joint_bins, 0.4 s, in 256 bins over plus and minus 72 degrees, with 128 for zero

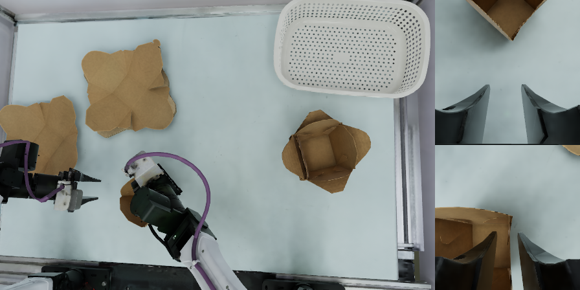R joints 54 105 59 6 4 18, 277 73 67, 52 57 -64, 62 -76 -18, 27. L joints 5 96 62 -69 47 107, 255 225 93, -9 -75 -65, -99 12 0, 41. Camera 295 -193 872, 10 13 -99, 2 -99 -13

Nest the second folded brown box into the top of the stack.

128 128 128 128 128 128 78 128 128 128 128 128 128 116
